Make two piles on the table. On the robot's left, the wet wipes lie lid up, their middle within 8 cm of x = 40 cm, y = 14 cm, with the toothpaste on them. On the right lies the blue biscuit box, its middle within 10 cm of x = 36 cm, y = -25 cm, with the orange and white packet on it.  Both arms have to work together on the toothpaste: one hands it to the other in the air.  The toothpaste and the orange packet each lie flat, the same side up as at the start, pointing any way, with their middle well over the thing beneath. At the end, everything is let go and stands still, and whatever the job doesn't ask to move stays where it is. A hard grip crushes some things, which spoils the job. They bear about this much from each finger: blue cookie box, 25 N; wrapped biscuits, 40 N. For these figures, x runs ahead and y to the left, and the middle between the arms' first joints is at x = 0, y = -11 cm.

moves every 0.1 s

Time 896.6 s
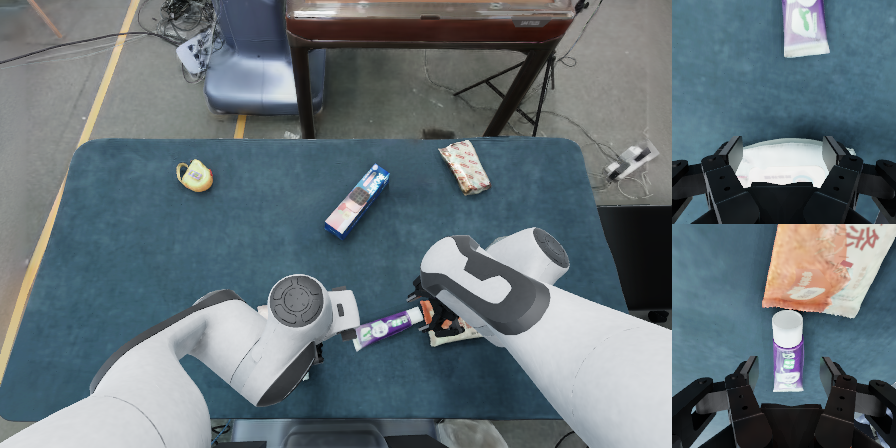C567 R544702283460591486533500406055e556556215 L489702273500600500521500402070e443556209

L504503501
L502501501
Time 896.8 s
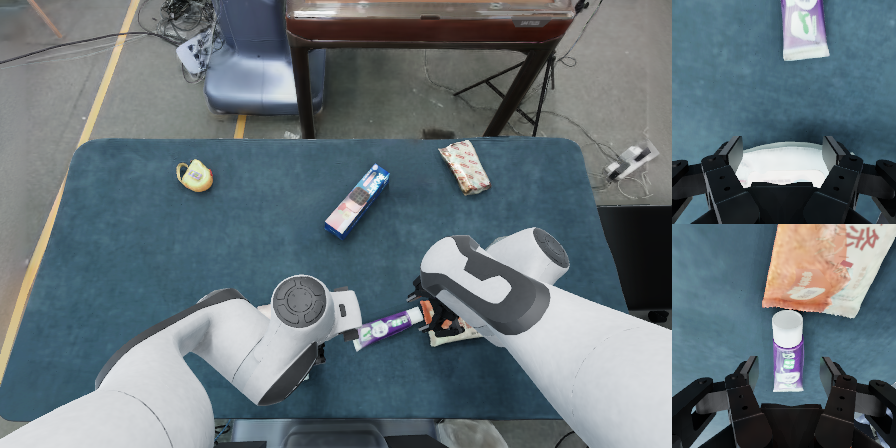C567 R544702283460591486533500406055e556556215 L490703273500600500521500402070e443556210

hold
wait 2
R494512499 L500513500
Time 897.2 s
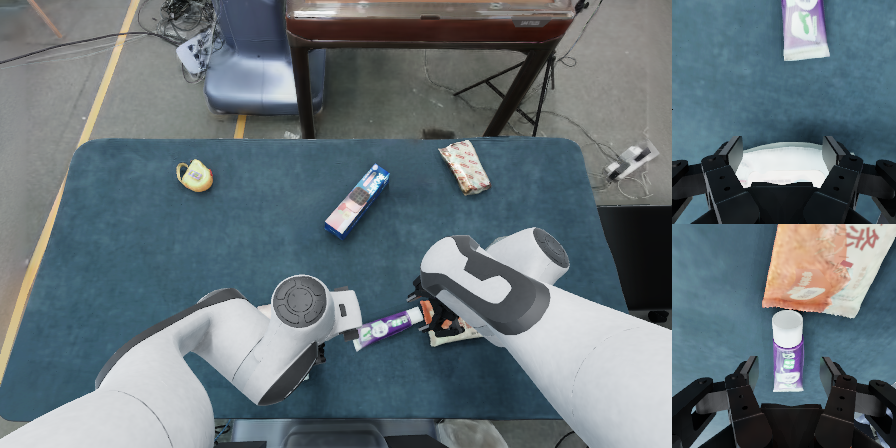C567 R544702283460591486533500406055e556556216 L490703273500600500521500402070e443557211

R489523497 L500525500
R486529497 L500533500
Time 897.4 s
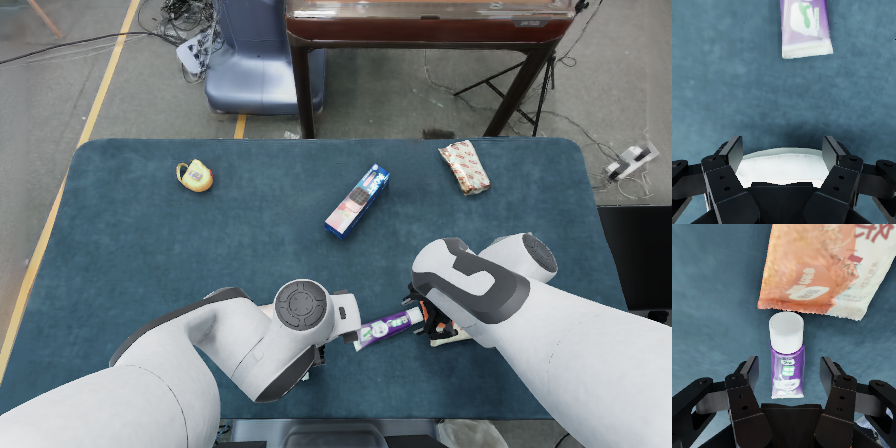C567 R542708282461591486533499406055e554557220 L489710273500600500521499402070e444559217

R488525498 L500530502500499501500
R491516500 L489518501501503501500
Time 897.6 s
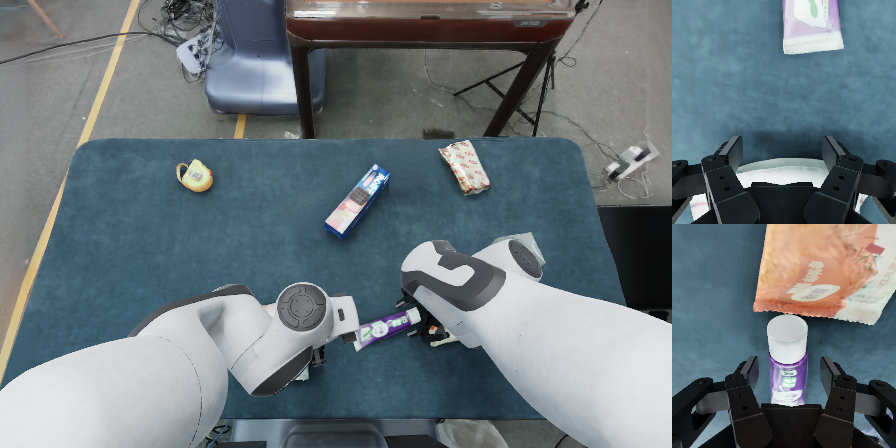C567 R540712281461591486533500406055e552559225 L489715273500600499521499402070e444561222

R494514499 L479510499501506500500
R496507500500501500460 L468502498501508500500
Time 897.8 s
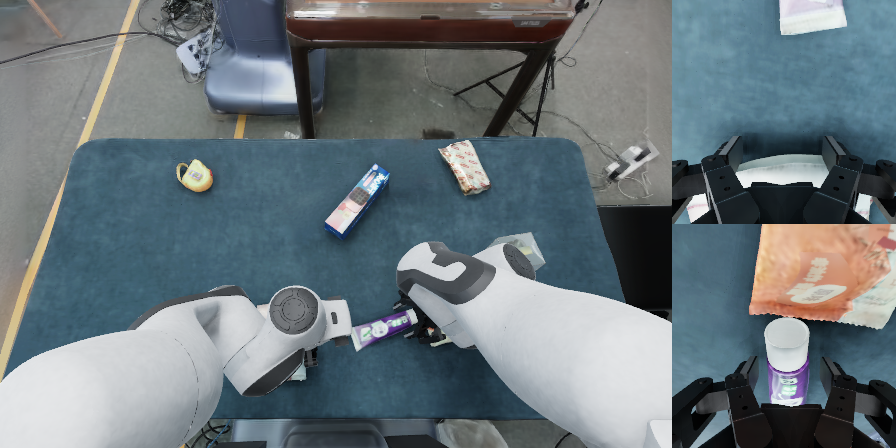C567 R539715281461591486533500405053e551560227 L484717273500600500516500401070e443562224

R498502501500501500460 L466499497500509500500
R499498501500500500460 L469498499500509500500
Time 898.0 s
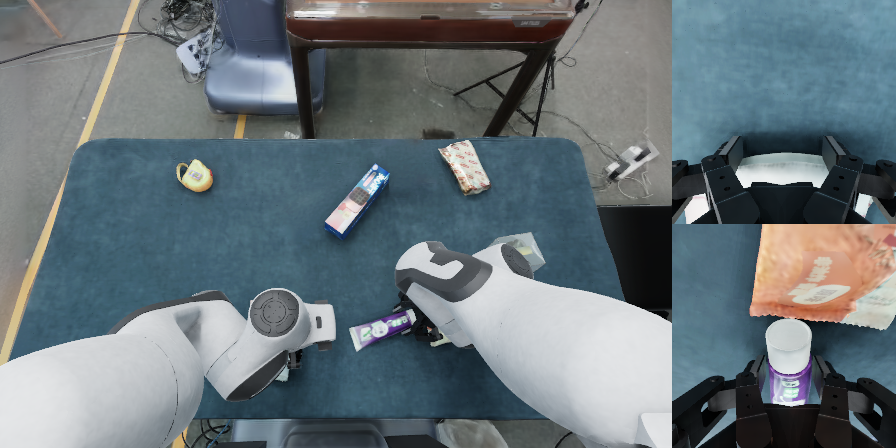C567 R538715281461591486532499405038e550561227 L477717272499600500509500400070e441561222

R500499500500500500460 L469498499500510500500
R500499499500500501467 L468499500500511500500
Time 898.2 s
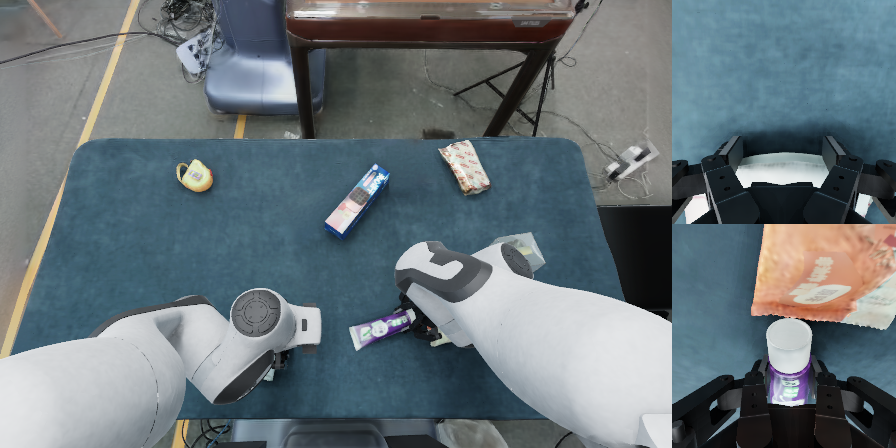C567 R538715281461591486532499405031e550561227 L470717272499600500501500400070e439560221

R499499499500500501469 L468499502500511500500
R494487500500500501469 L469499504500511499500
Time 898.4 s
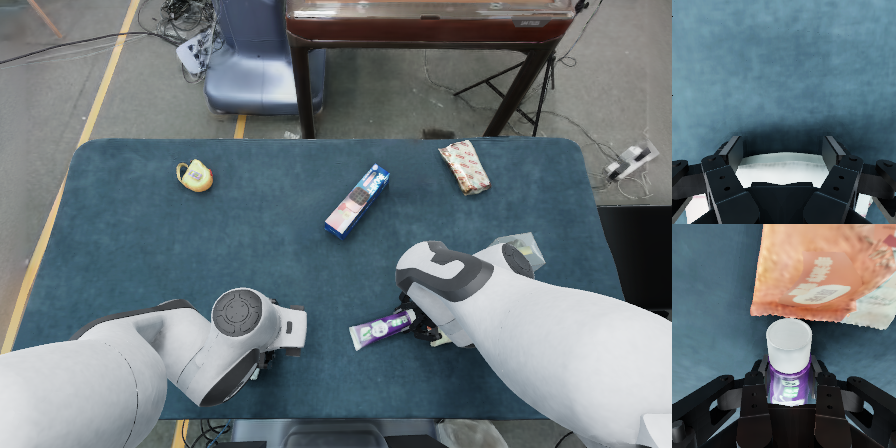C567 R538715281460591486532499405031e551560226 L464717272499600500493500400070e436559220

R489475502500500500469 L470499505500511499500
R481470505 L471498506500511500500
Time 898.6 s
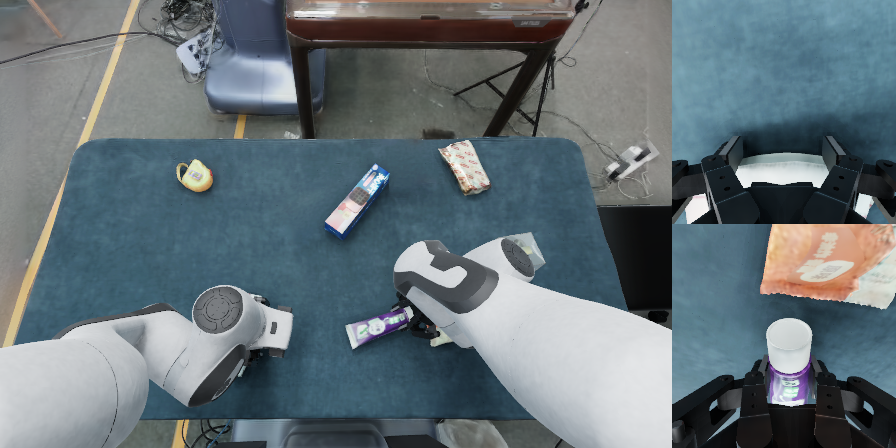C567 R535709282460591486532500405031e552558222 L458717273500600500484500401070e434559220

R477475505500499500490 L473499506500510500500
R475481505 L476499507500509500500
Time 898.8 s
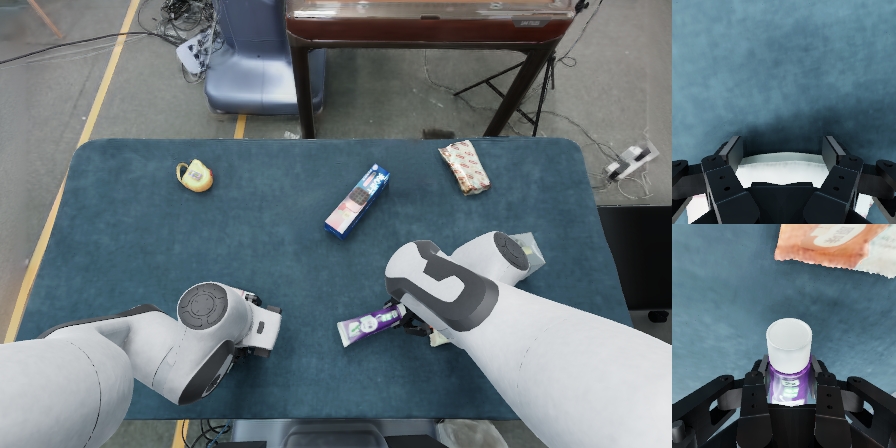C567 R530704283460591486533500406031e552557217 L452717274500600500477500403070e432559220

R475479507500499500490 L477499507500508500500
R475477507 L479499507500508500500
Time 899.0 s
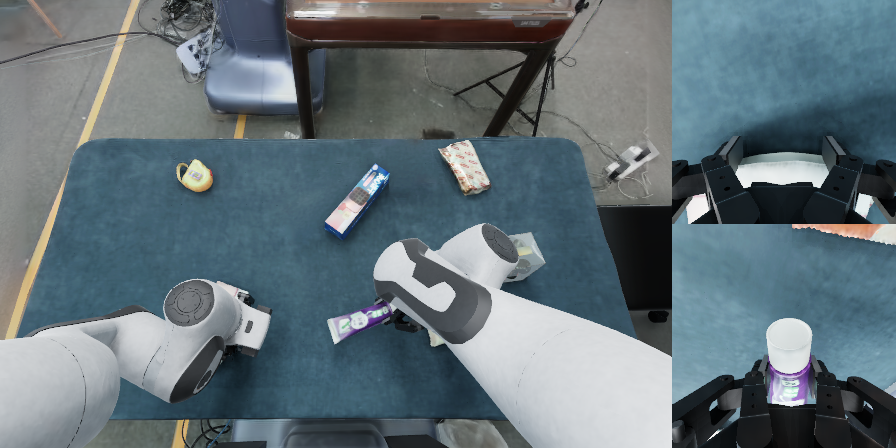C567 R525700284460591486534500406031e552556215 L447717276500600500471500404070e430559220

R476478506500499500490 L479499508500508500500
R474482507 L492487503500504500500
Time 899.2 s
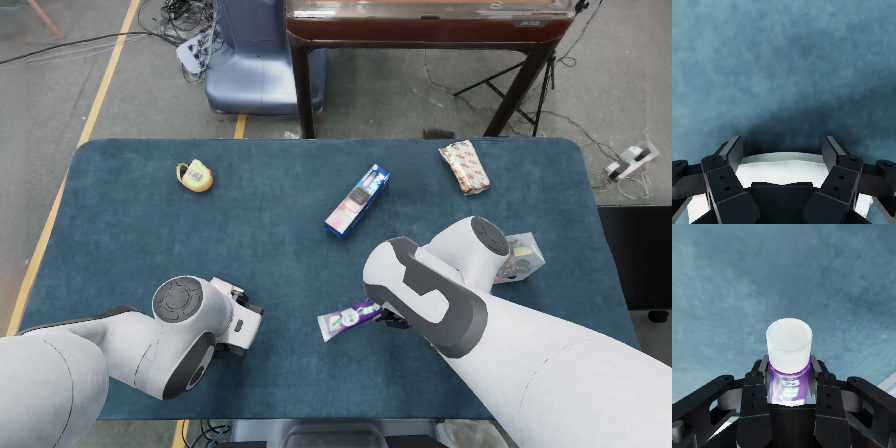C567 R519696285460591486534500406031e552555212 L444716277500600500467500406070e429559219

R472484508500499500490 L506475499
R470489509 L517468498500494497500
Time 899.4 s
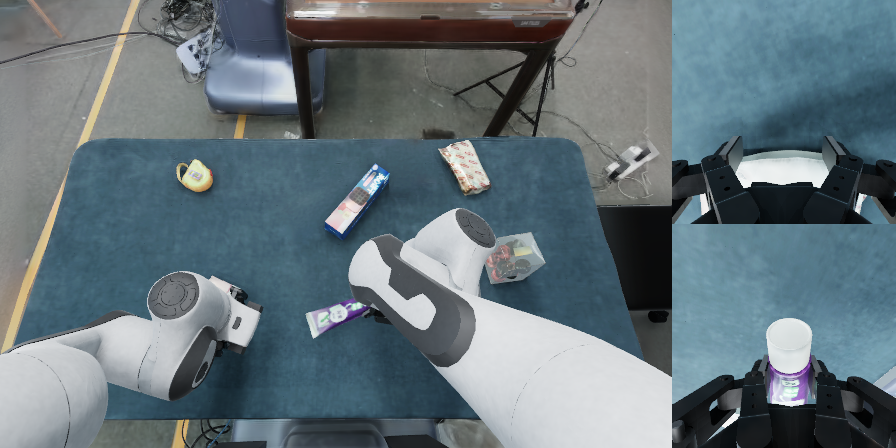C567 R513693287460591485535500406031e551555211 L446710277500600501469501405070e432556213

R470492509499499499490 L516471500500489493500
R469497509499498499490 L514478505499487490500
